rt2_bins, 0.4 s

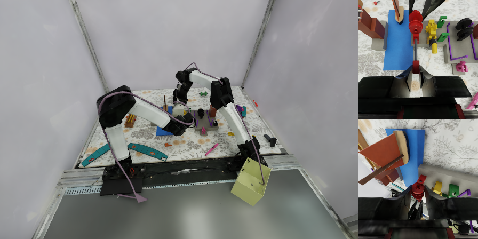R 404 27 79, 3 42 -91, -1 -91 -42, 35. L 238 34 66, 86 -2 -51, -2 -100 0, 20. Camera -381 67 707, 73 -6 -69, -8 -100 0

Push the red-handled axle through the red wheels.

0 128 128 129 128 128 128 255 128 128 128 128 128 128 255
